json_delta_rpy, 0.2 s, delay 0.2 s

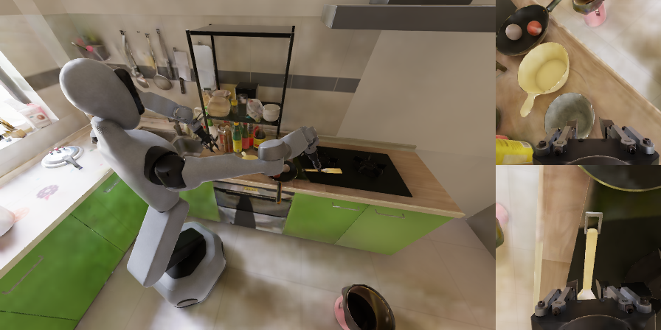R 640 -642 108, 28 -43 -86, 84 55 0, 28. L 426 -9 135, 15 -56 -82, -91 24 -33, 32. Camera -219 -652 861, 61 38 -69, 52 -85 0

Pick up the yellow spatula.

{"right": {"position": {"x": 3.1, "y": 12.5, "z": 0.7}, "rotation": {"roll": 0.0, "pitch": 0.0, "yaw": 0.9}, "grip": 0.00}, "left": {"grip": 0.35}}
